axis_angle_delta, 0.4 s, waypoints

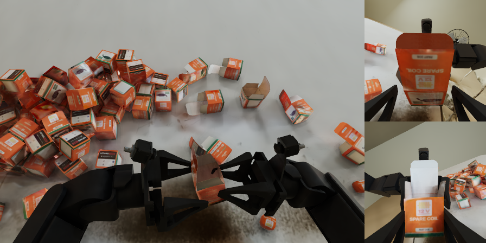R 482 -1 186, -1 99 17, 93 7 -37, 47. L 479 43 182, 8 -100 -5, -93 -9 35, 77. Camera 361 88 579, 53 -5 -84, -4 -100 4

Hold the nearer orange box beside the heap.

right gripper: 4.1
left position: -0.1 0.0 0.1; rotation: -0.55 -0.68 -0.48 0.1; gripper: 7.2
